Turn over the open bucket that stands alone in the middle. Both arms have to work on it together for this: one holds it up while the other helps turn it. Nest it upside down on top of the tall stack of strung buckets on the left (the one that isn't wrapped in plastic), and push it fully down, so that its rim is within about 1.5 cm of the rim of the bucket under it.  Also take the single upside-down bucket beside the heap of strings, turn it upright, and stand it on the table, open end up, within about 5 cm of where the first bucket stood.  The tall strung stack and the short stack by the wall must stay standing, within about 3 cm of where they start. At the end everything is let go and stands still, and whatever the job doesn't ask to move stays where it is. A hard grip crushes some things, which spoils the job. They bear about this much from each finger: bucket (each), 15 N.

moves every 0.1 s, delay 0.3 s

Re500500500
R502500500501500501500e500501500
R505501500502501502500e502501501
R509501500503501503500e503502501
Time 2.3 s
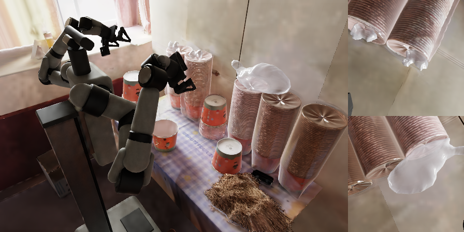C536 R515596438564559549470460587089e469631357 L438599541563562547423542548089e345630514

R512501500503502503500e504502502
R514502500504503504500e505503502
R516501500505503505500e505503503
R518503501506503506500e506503503
R520504502506503507500e508504504
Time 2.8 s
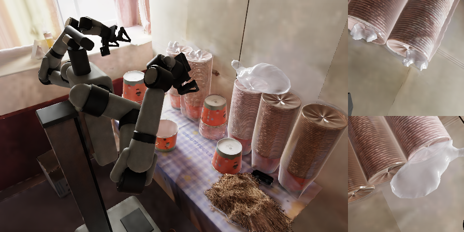C536 R518598439561561550473457586089e470631357 L438599541563562547423542548089e345630514

R521505503506504508500e509504505
R522505504506504508500e509504505
R523507504507504508500e509505506
R523509506507504509500e509506507
R523511508507504509500e511505507
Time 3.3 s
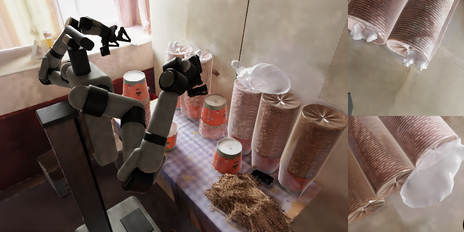C536 R528601440555566552484447584089e474632359 L438599541563562547423542548089e345630514

R523512511506503509500e512504508
R522514513506503510500e513504509
R521514515506503511500e513504510
R519516518506503511500e513504511
R518517521505503510500e513504511
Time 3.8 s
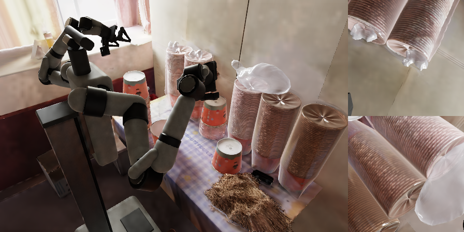C536 R540609444545570555500439579089e480634362 L438599541563562547423542548089e345630514

R515519523504502510500e514503512
R512520526503502510500e514503513
R508521528503501510500e514503514
R504521531502500509500e513502514
R502521532501500509500e513501515
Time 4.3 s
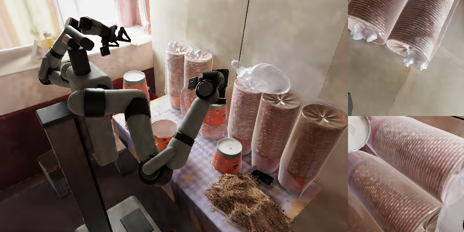C536 R548622455532576557517437576089e487636368 L438599541563562547423542548089e345630514

R497521534500500509500e513500516
R493521535500500508500e512500516
R489521536499499507500e512499516
R485522536498498506500e511498517
R482521535498498505500e511497517
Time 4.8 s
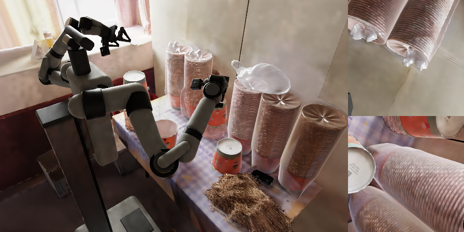C536 R547637471516582556528442577089e493636375 L438599541563562547423542548089e345630514

R479520534498497505500e510497517
R476520532497497504500e510496517
R474519530496497502500e509495517
R470519528495496501500e508494516
R469518525495496501500e508494516
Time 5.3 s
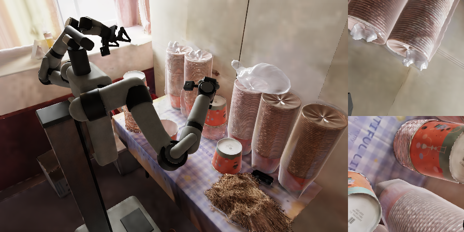C536 R537652488502587550531452582089e499635383 L438599541563562547423542548089e345630514

R468518522496496500500e507494515
R468517519496495499500e506493514
R467517515495495499500e505493514
R469516512495496498500e505493513
R470515510496495497500e504493512
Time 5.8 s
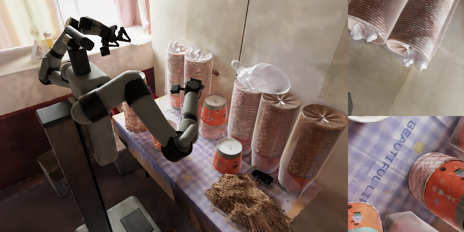C536 R519665499495592539526464590089e502632390 L438599541563562547423542548089e345630514

R470515507496495497500e503492511
R473513504496496497500e503492510
R474512502497495496500e503493509
R477512501497495496500e502493509
R478512499497496496500e502493508
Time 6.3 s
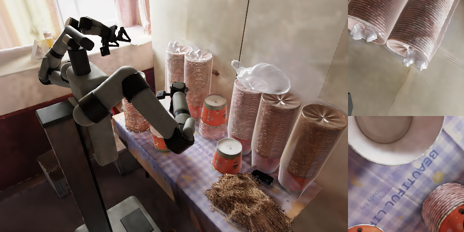C536 R502676501493596527517475595089e504628396 L438599541563562547423542548089e345630514

R481509499498496496500e502493507
R483507498499496496500e501494506
R486507498499497496500e501495505
R487506498499497497500e501496505
R490504500500497498500e501496505
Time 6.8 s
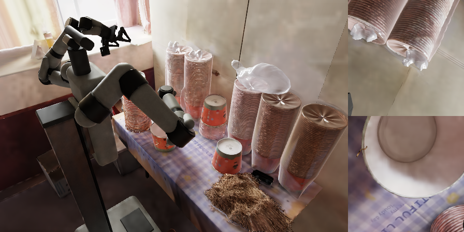C536 R490684498497598518507482598089e505625399 L438599541563562547423542548089e345630514

R494502500500498498500e501497504
R496501501e500498503
R497500502e500499503
R499498503e500500502
R500498504
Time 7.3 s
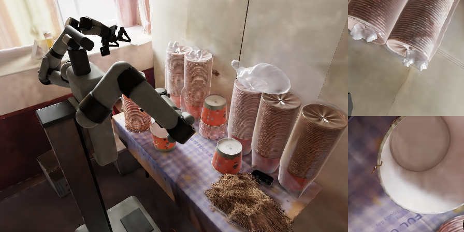C536 R484688495499599514502486599089e505623401 L438599541563562547423542548089e345630514

R500498504
R500498504
R500498504
R499498503
R499499502
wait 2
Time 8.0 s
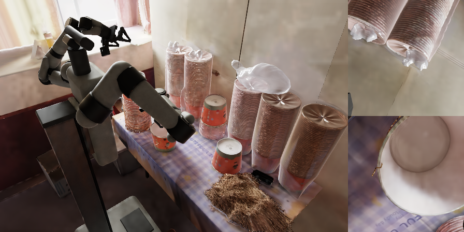C536 R484688496500599514502486599089e505623401 L438599541563562547423542548089e345630514

hold
hold
R499502500500502499460 L497505503497500499483
R498504500500503499460 L494510506494500499483
R494509498500506500465 L489520512488501498492
R494513498500509501486 L485526515485501496500
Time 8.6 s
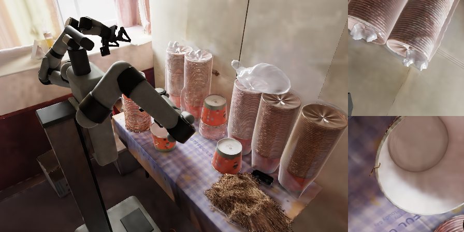C536 R484688496501599515503485599082e505623401 L438599541563562547423542547085e345631514

R493511498499506501500e499502506 L488519512489500497500e499517488
R493511499500507501500e499502508 L488519511489500497500e500515490
R495512499500511500500 L486521513487501496500
R494511498499508501500 L487519512488500497500
R492513499499508501500 L487520512488500497500
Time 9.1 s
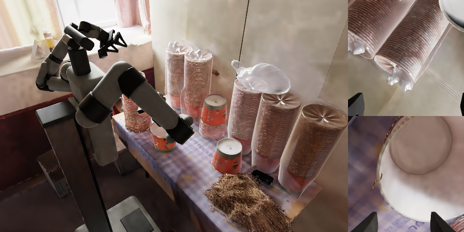C536 R482692496503599515514484598039e504626403 L433609546565567535425553540071e343636508

R493516498499511500500 L486523512486502497500
R491514497499508501500 L488520512488500497500
R491513498500507501500 L487520512488500497500
R495513499500510500500 L487523512487502497500
R493514497499508501500 L487521513488500497500e502507499
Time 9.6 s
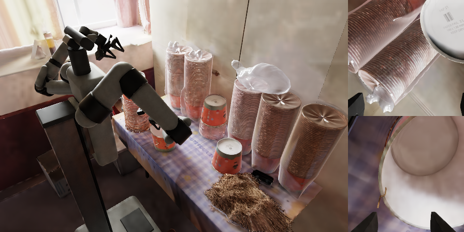C536 R479698495506599514531485594039e503630407 L427619553569570519428563528071e342640505

R492511498499506501500 L491516508491501498500e503506500
R496508499500506500500 L492512508492501498500
R495508499500504501500 L491511509493500498500
R496507499500503501500 L494510506494500499500
R498506498499503500500 L495509504495501500500
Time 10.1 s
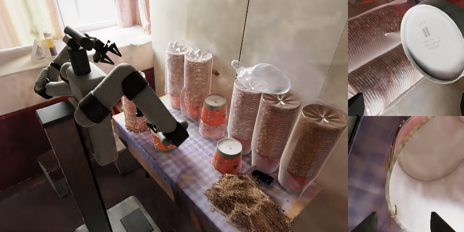C536 R477703495508599514543484589039e500635410 L421629558572569505431571516071e342642503

R498504499 L497507503496501500500
R497504499499502500500 L497506502497501500500
R498504498 L497506502497500500500
R497505497499502501500 L497507503497500500500
R497504498 L497507503496500500500
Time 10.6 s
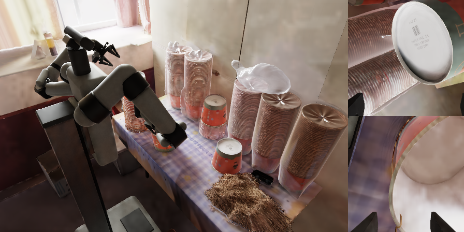C536 R476705495509599514548484586039e499638411 L419633561574567499433574510071e342642504

R498504498500502501500 L497506503496501500500
R499503499 L498504501
R499502498 L499503500
hold
hold
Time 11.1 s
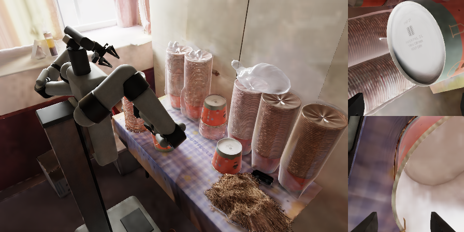C536 R475707495508599513550484585039e499639412 L417635563575567496434575506071e342642504

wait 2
R499505499
R499510499
R500515500
R501516501
R499514502
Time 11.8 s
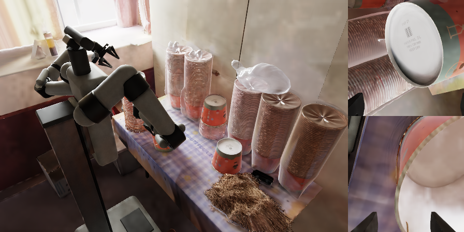C536 R475708494508599513551485585039e498640411 L417635563574567495433574506071e342642504

R497508502
R498506502
R500506503
R499508502
R498508501
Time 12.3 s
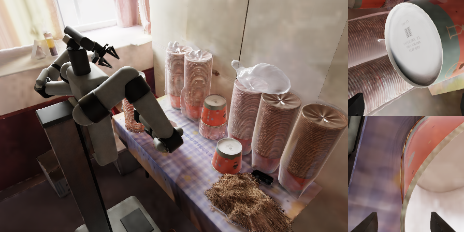C536 R476714494509599513552485584039e496643411 L417635563574567495433574506071e342642505

R498506502
R498505503
R498506503
R498504502500499500467
R498501501499499500467
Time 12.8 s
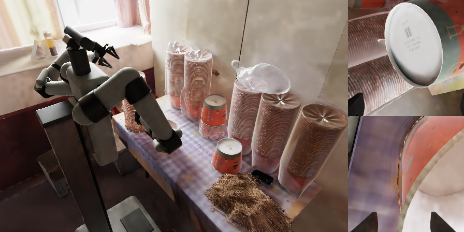C536 R476717494509599513552484584039e495645411 L417635563574567495433574506071e342642505

R497500501500499501480
R498500501
hold
hold
hold
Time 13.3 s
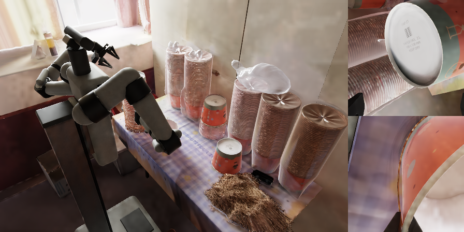C536 R476718495509599513552484584004e494646411 L417635563574567495433574506071e342642505

hold
hold
hold
hold
R500495499 L504499498498500500460
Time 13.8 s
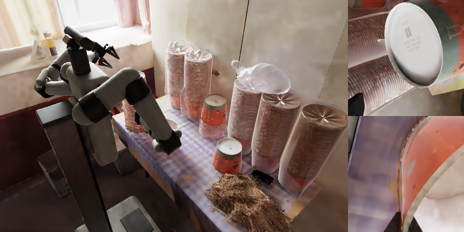C536 R476718495509599513551484585004e495646411 L417635563574567495433574506071e342641505

R500491499 L508499497495500500460
R501480500500500501500 L516498493489500501467
R503472498501500503500 L524497489485501502487
R508467498505502506500 L528495486483502503500
R514467497507503509500 L529496486482502503500
R516469496508502512500 L529496486482502503500e509498516
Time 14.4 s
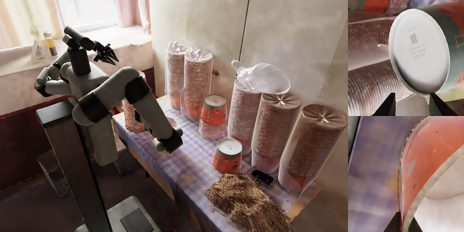C536 R475713496507599515550484585004e496644410 L421635562574566488433574498024e342640506

R512473494508502514500 L530496487481502502500e510499516
R512474493509502514500 L530490487483501501500
R511473493510502515500 L529489488483501502500
R511473494509502515500e500487472 L530492487482502502500
R511473494509502515500e502484476 L531493488482501502500
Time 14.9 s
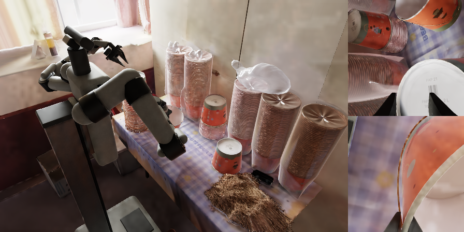C536 R483695497489595530557482580004e498639396 L435634555569562464429565475024e345637514

R512471496510502514500 L531492487482501502500
R515470497510502513500 L530492486483501502500e511491517
R510474496509502515500e501483483 L530492488483501502500e512491517
R511472497509502515500e503478485 L530490488483501501500
R517471496509502513500 L530489489483501501500
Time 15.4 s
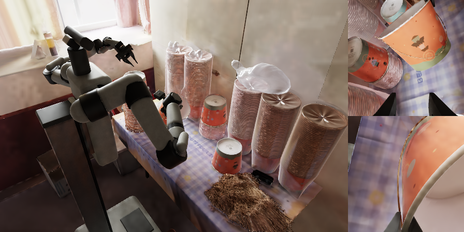C536 R490678496467581548564482574004e498633383 L449632549566549443425550456024e349631522

R519470498510503512500 L530491488482501502500
R514473497509502515500 L530493488482500503500
R514474497509502515500e501484493 L530492488483500503500
R515471497510502514500e502483494 L530492489483501502500
R517469497510503514500 L530492489483501502500
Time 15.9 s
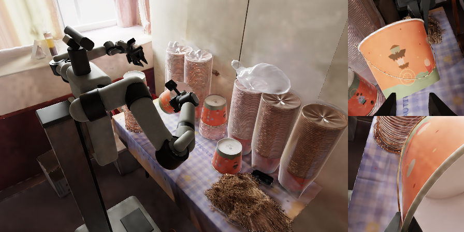C536 R497661496451560563571485569004e498626377 L463629543563529428423530444024e355624531

R518468498510503514500 L530492489484501503500
R514472497509502514500 L529492488485501503500
R512474498509501514500 L526496486490500502500
R512476498508501512500 L521501486494500502500
R509482498506501509500e501497501 L514504487496500502500
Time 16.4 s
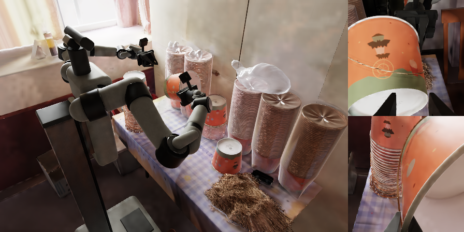C536 R504644495442532575577491564004e499622375 L477626537561506421421507439024e365609540

R506484499505500507500e502497501 L511503488
R506487499504500506500 L510499488
R506488499504500505500 L508500489
R504490500503500504500 L506500490
R502492500503500504500 L505499493
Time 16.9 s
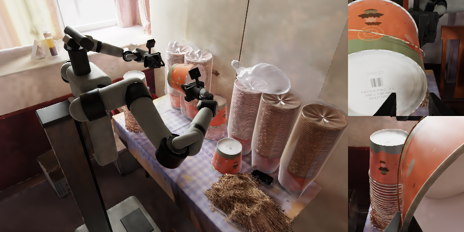C536 R509634495440512579579498561004e499622374 L486626532561500421421500439024e374600543

R501493500502499503500 L505499494
R502494500502499503500 L505499494
R503494500502500503500 L505499493
R502493500503500503500 L505499493
R502494499 L504498494
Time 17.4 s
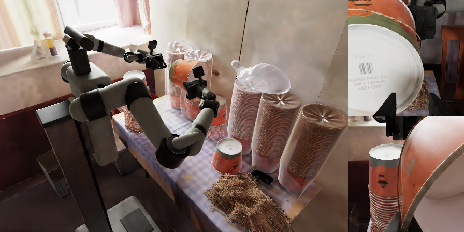C536 R511630494440505580580500560004e499623375 L488626529561501421421500439024e376598543

R501497500 L502499496
L502499497
L502498498
L501498498
L501498499
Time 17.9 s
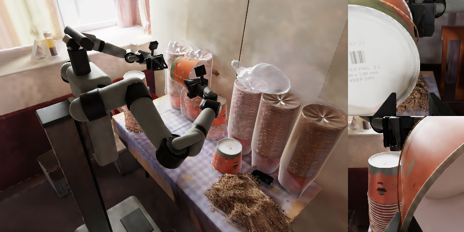C536 R512627494440501580580500560004e499623375 L489626527561501421421500439024e377598543

L501498499
L501498499
hold
hold
hold
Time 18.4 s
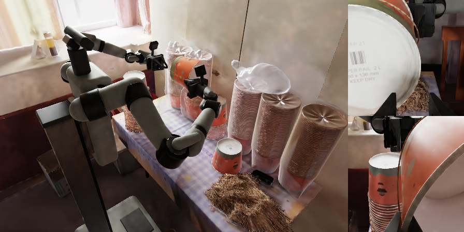C536 R512627494440501580580500560004e499623375 L489626527561501421421500439024e377598543

hold
L502500497
L503501495
L503501494
L503502494
L504502494
L504501495
L503502494
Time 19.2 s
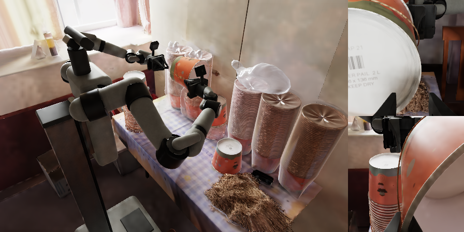C536 R512627494440501580580500560004e499623375 L490626525561501421421500439024e378597544

L503502494
L503502494e506493501
L504501495e507492501
L504503495
L504500496
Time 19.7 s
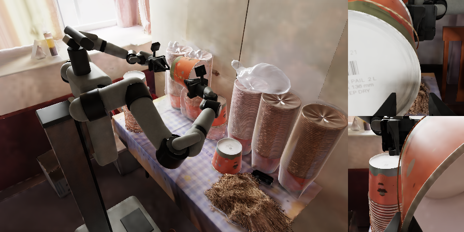C536 R512627494440501580580500560004e499623375 L492626522561500421421500439024e379597544

L503501495
L504500494
L503500494
L503501494
L504502494
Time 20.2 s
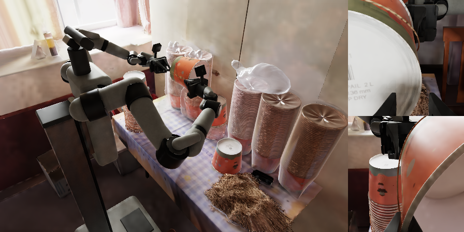C536 R512627494440501580580500560004e499623375 L494627520561501421421500439024e382595544

L504501495
L502501496
L502501497
L502501497e506493500
L502501498e506493500
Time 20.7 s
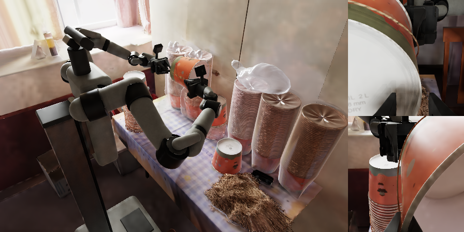C536 R512627494440501580580500560004e499623375 L496627517561501421421500439024e384594544

L502503498
L502500499
L502500499
L502500498
L502500498
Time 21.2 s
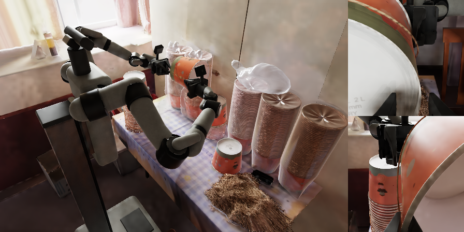C536 R512627494440501580580500560004e499623375 L496627516561500421421500439024e385592544

L502499497
L502499497
L500500500
L500500500500500500500
hold
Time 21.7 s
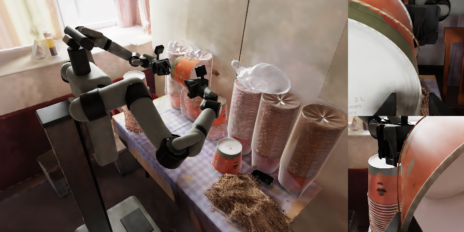C536 R513627494440501580580500560004e499623375 L497628516562501421421499438024e386592544

hold
L500500500500500500482
L500500500500500500482
L499500499500501500492
hold
hold
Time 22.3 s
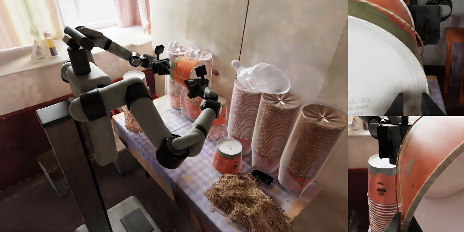C536 R513627494440501580580500560004e499623375 L497628516562501422422500438007e386592544

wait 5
R499501500504500504500 L500496500504500504500
R499502500509500507500 L500492500509500507500
R500502500513500510500 L501486498513500508500
R501502500514500512500 L501485497514500509500
R499502500516499513500 L501483497516500511500
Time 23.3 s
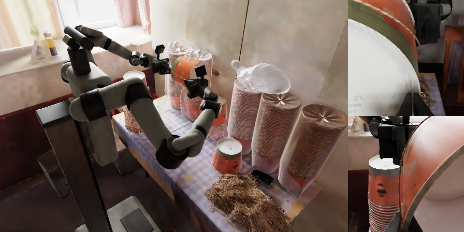C536 R512627494440498580580500560004e498626376 L497627516562505421421498438001e386589543

R499502501517500513500 L501482496517500511500
R498502502517500513500 L502483496517500511500e501468485
R498503502515500512500 L502486495516501511500e504472485
R499502501510499508500 L502490496511501507500
R499501501509499506500 L502493497509500505500
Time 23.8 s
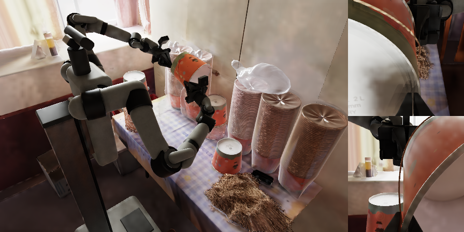C536 R512628495444465575580500560004e493641380 L498620516558536427422498438001e385574538

R499500501508500505500 L501493497508500505500
R498500501508500506500 L501494497508500506500
R499500500507500505500 L501494497506500505500
R499500500507500504500 L501495497506500505500
R499501501507500505500 L501495497506501505500
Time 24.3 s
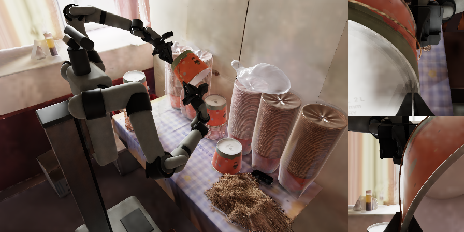C536 R511629496449446567580501561004e488652386 L499615515552555435422501438001e387564533

R499500501508500505500 L501495497507501505500
R500500501505500503500 L501497498505500504500
R500500500503500501528 L501499498
R501501499501500500528
R502501499500500500517 Le498504503
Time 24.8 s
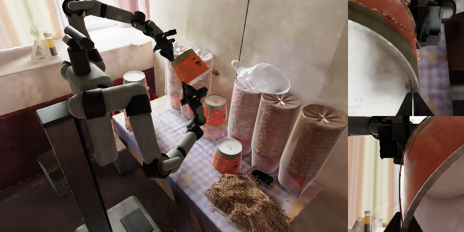C536 R510629497454435561580501561004e485657390 L499612514547566441421501438001e390558528

R503502499 Le498504503
R503502499
R503501499 L499500503
R502501499 L500499502
R502501499
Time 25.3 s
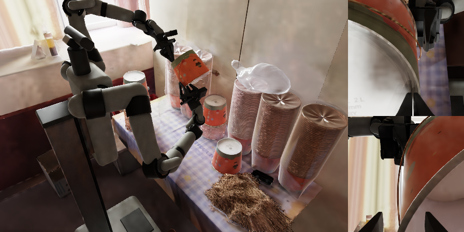C536 R509629497454434559579500561031e484658391 L500612512545568442421500439001e391556527

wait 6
R503505497 L498498502
R505509493 L497496504
R511517486 L490492508501500501500
R514522481499501500500 L485490513502500501500
R515522485495503498493 L476493514505500503500
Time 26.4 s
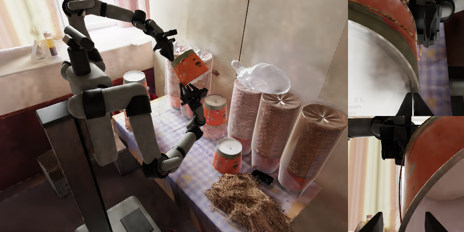C536 R511630496454434559579500562031e484657391 L499612513546568442421500438001e390557527

R511517491492503496493 L469500514508500506500
R507511495493502496495 L474501510507500506500
R507509498491503495500 L475499509507500505500
R506509500489503494500 L470502512508500507500e477507500
R507507500489504493500 L469503511508500507500e476510502
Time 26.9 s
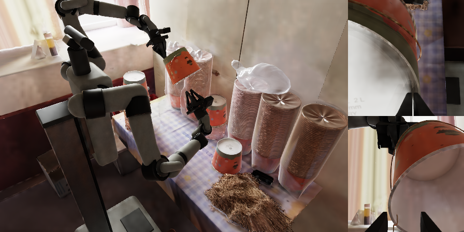C536 R517638489454438564580501559024e485656387 L489611521541575448422500437001e382558527

R506507501489503493500 L470501511508500505500
R506508500488503494500 L468502512508500506500
R506507500488503494500 L471500510508500506500
R506507500488503493500 L471499510509500506500
R506509500488503493500 L469500511510501507500
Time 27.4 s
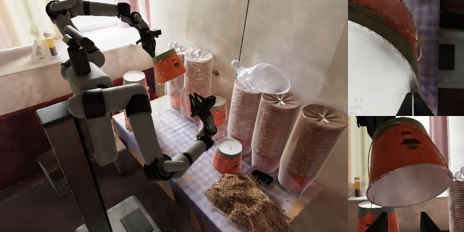C536 R521642488453454576584503554024e487650382 L473614529532586460424498435001e372560526

R507508500489504494500 L471499512510501506500
R507508500489504494500 L470499512510500506500
R506509500488503493500 L467502514510499508500
R506508500488503493500 L469502513509500508500
R507507500489503493500 L468502514509500507500
